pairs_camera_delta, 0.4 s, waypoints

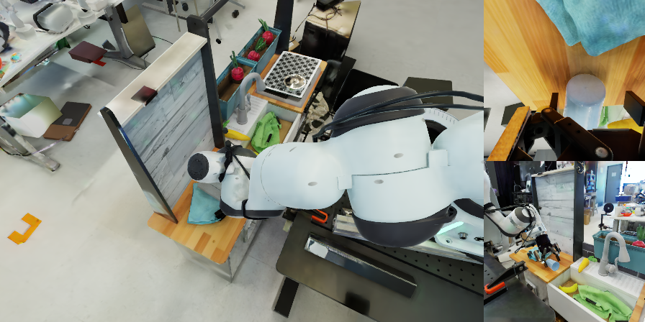R 1 27 993, 33 4 94, -83 -45 31, 75. Camera 854, 0 -56 -83

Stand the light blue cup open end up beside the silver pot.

position x=+1 y=-19 z=-27 rotation rx=-13.5 ry=-7.6 rz=+5.4 grip=-1
